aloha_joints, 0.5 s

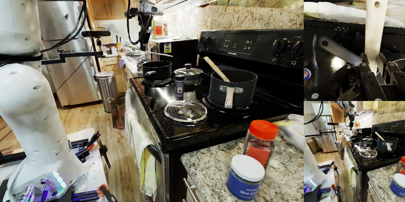R joints 16 12 16 -89 4 92 38, 489 320 215, -21 1 -98, 10 100 -1, 21. Camera 149 -483 307, 38 82 -44, 89 -45 -6
[0.284, 0.214, 0.275, -1.550, 0.062, 1.604, 0.670, 0.24]

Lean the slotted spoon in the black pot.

[0.422, 0.695, 0.300, -1.005, 0.054, 1.432, 0.839, 0.00]
